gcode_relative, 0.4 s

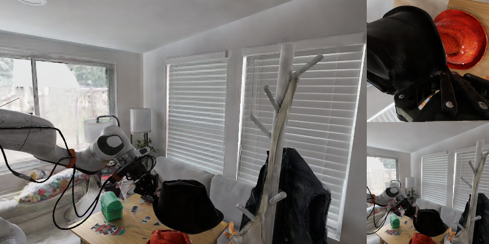R 461 -97 226, 26 -59 -76, -34 68 -64, 0. Camera -58 -730 650, 72 68 -14, 69 -72 3

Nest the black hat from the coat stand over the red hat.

G91 G1 X-10.1 Y8.5 Z-10.5 A4.3 B0.8 C0.5 S0.2
